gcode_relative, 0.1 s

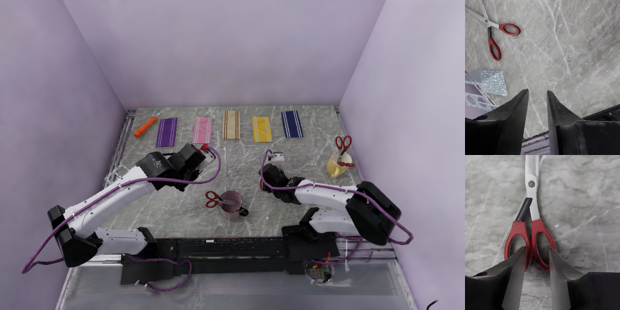R 225 -193 29, 73 -1 -69, -4 -100 -3, 27. L 192 148 202, 53 -7 -84, -69 -61 -39, 22. Camera -203 -2 923, 55 -4 -84, -11 -99 -2

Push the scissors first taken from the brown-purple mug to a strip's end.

T1 G91 G1 X0.0 Y0.0 Z0.0 A0.0 B-0.2 C0.0 S27.5
T2 G91 G1 X0.0 Y0.0 Z0.0 A0.0 B0.0 C0.0 S22.4
